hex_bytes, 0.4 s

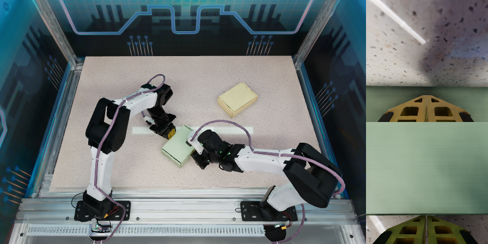R 46 907 383, -49 78 39, 63 0 78, 0. L -54 921 463, 35 89 -30, 64 1 77, 0. Camera 946, 0 86 50, 100 0 0

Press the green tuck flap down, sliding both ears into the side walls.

800800800800800800FFF7E97FB80D800800800FFF
